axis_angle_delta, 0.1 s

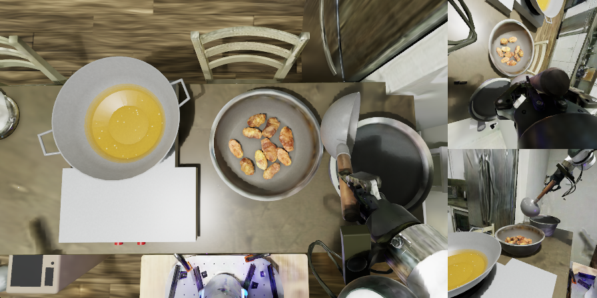R 439 -267 440, 55 19 -81, 78 24 58, 31. Camera 454 -13 1011, 10 1 -99, -1 -100 -1

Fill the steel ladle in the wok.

position: 1.8 3.6 0.0; rotation: -0.94 0.22 0.27 9.2; gripper: 0.0
